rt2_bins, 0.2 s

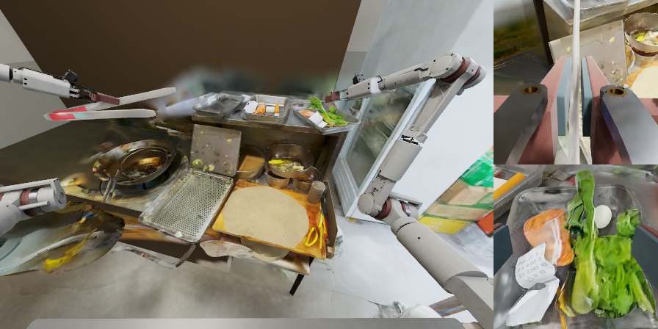R 780 -348 494, 86 19 -48, 22 -98 0, 78. L 712 465 514, 61 -62 -50, -72 -69 -1, 7. Base. Head 0 38. Camera 112 -1 702, 78 0 -62, 0 -100 0

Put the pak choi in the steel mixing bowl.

0 128 128 128 128 128 128 0 128 128 128 128 128 128 255 135 125 130 128 128
